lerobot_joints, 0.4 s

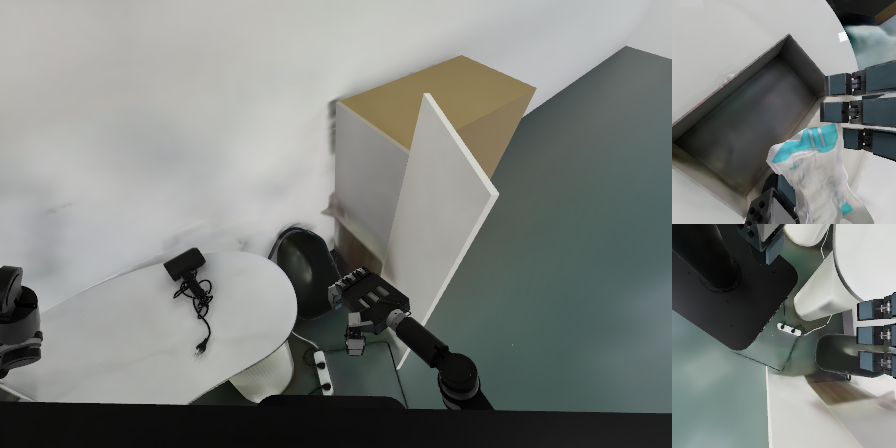R joints 85 -97 -88 -75 64 14 -85, 349 -55 168, -30 -11 -95, -95 6 30, 114, tips -111 -40 144, -161 -173 131, -136 -196 130, -109 -214 123. L joints -114 -41 -97 -31 70 -59 20, 166 910 115, 2 -1 -100, -90 45 -2, 60, tips -110 55 138, -132 140 133, -94 144 136, -71 164 127. Torso joints 190. Base. Camera 42 0 956, 64 0 -77, 1 -100 2
{"right_j1.pos": 84.9, "right_j2.pos": -96.6, "right_j3.pos": -88.0, "right_j4.pos": -74.5, "right_j5.pos": 64.3, "right_j6.pos": 14.3, "right_j7.pos": -85.1, "right_grip.pos": 100, "right_thumb_x.pos": -111.3, "right_thumb_y.pos": -40.2, "right_thumb_z.pos": 144.3, "right_index_x.pos": -160.8, "right_index_y.pos": -172.9, "right_index_z.pos": 131.1, "right_middle_x.pos": -136.4, "right_middle_y.pos": -195.9, "right_middle_z.pos": 130.5, "right_ring_x.pos": -108.9, "right_ring_y.pos": -213.8, "right_ring_z.pos": 123.1, "left_j1.pos": -113.6, "left_j2.pos": -41.5, "left_j3.pos": -96.6, "left_j4.pos": -31.2, "left_j5.pos": 70.2, "left_j6.pos": -58.7, "left_j7.pos": 20.1, "left_grip.pos": 53, "left_thumb_x.pos": -110.1, "left_thumb_y.pos": 55.4, "left_thumb_z.pos": 137.9, "left_index_x.pos": -131.6, "left_index_y.pos": 140.2, "left_index_z.pos": 132.6, "left_middle_x.pos": -93.6, "left_middle_y.pos": 144.0, "left_middle_z.pos": 136.1, "left_ring_x.pos": -71.1, "left_ring_y.pos": 164.5, "left_ring_z.pos": 127.4, "t1.pos": 189.9, "forward.pos": 0.0, "left.pos": 0.0, "turn_left.pos": 0.0}

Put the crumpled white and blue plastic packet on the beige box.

{"right_j1.pos": 84.9, "right_j2.pos": -96.6, "right_j3.pos": -88.0, "right_j4.pos": -74.5, "right_j5.pos": 64.3, "right_j6.pos": 14.3, "right_j7.pos": -85.1, "right_grip.pos": 100, "right_thumb_x.pos": -111.8, "right_thumb_y.pos": -40.3, "right_thumb_z.pos": 144.2, "right_index_x.pos": -160.8, "right_index_y.pos": -172.9, "right_index_z.pos": 131.0, "right_middle_x.pos": -136.6, "right_middle_y.pos": -196.2, "right_middle_z.pos": 130.3, "right_ring_x.pos": -109.1, "right_ring_y.pos": -213.9, "right_ring_z.pos": 123.0, "left_j1.pos": -110.7, "left_j2.pos": -40.2, "left_j3.pos": -97.7, "left_j4.pos": -27.0, "left_j5.pos": 69.1, "left_j6.pos": -57.6, "left_j7.pos": 22.6, "left_grip.pos": 51, "left_thumb_x.pos": -109.2, "left_thumb_y.pos": 55.5, "left_thumb_z.pos": 137.9, "left_index_x.pos": -131.6, "left_index_y.pos": 140.2, "left_index_z.pos": 132.4, "left_middle_x.pos": -93.0, "left_middle_y.pos": 143.3, "left_middle_z.pos": 136.0, "left_ring_x.pos": -70.9, "left_ring_y.pos": 164.2, "left_ring_z.pos": 127.2, "t1.pos": 189.9, "forward.pos": 0.0, "left.pos": 0.0, "turn_left.pos": 0.0}
